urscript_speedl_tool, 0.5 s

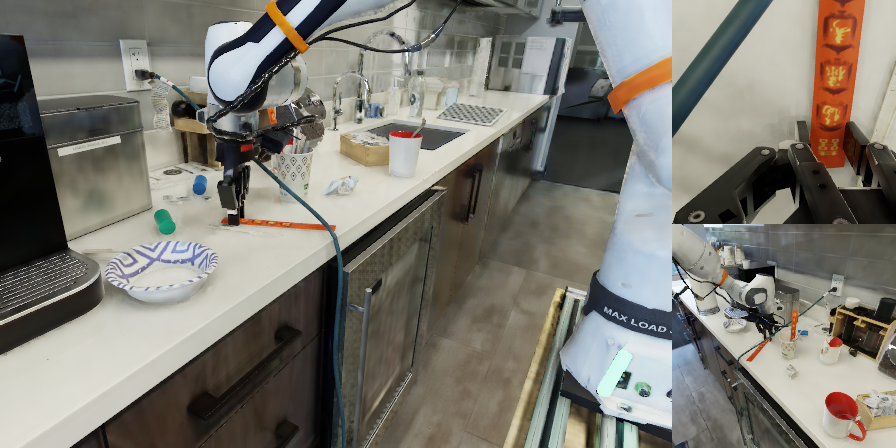R -181 330 799, -1 100 0, -6 0 -100, 30. Camera 343, 2 39 92, 100 -5 0

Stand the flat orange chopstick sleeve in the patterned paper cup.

speedl(in_tool([-0.014, -0.001, -0.045, -0.01, -0.13, 0.02]), a=5)
rq_move(255)
